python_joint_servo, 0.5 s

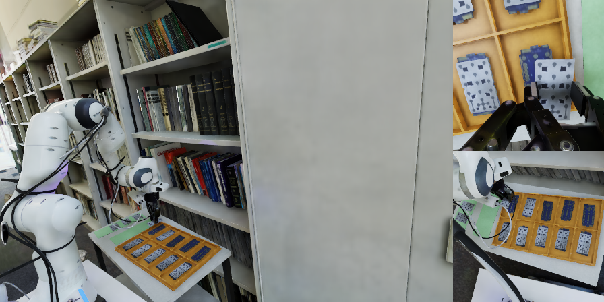R joints 13 21 3 -134 7 153 29, 480 143 30, -7 4 -100, 33 94 2, 42. Camera -245 -837 643, 81 53 -25, 52 -84 -12
arm.servo_j([0.226, 0.371, 0.049, -2.337, 0.124, 2.673, 0.510])
arm.gripper.move(0.042)

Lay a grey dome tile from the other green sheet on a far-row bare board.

arm.servo_j([0.193, 0.442, 0.050, -2.271, 0.071, 2.651, 0.370])
arm.gripper.move(0.030)
